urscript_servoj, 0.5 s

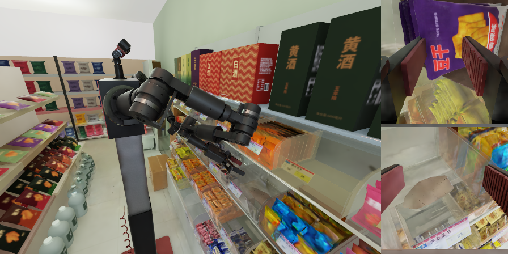R joints -37 60 11 -120 8 125 127, 460 -389 222, 75 -44 -49, -51 -86 0, 79. L joints 45 78 -14 -83 6 101 -31, 567 296 133, 78 37 -50, -45 -21 -87, 38. Camera -44 -915 700, 35 87 -34, 93 -38 0
servoj([-0.6483, 1.0452, 0.1876, -2.0935, 0.1372, 2.1836, 2.2161]) # right
rq_move(19) # right
servoj([0.7865, 1.3671, -0.2406, -1.4539, 0.1099, 1.7705, -0.5339]) # left
rq_move(141) # left

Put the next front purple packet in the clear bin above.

rq_move(16) # right
servoj([0.7907, 1.3708, -0.3050, -1.5449, 0.0189, 1.7960, -0.4818]) # left
rq_move(145) # left
